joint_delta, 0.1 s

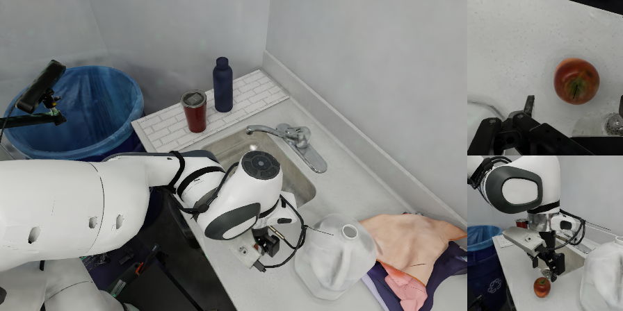R joints -6 -18 -14 -153 -7 135 -13, 378 -129 97, 0 1 -100, 1 100 1, 87. Camera 119 -313 874, 44 42 -79, 69 -72 0

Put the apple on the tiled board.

R506545502472508574505500
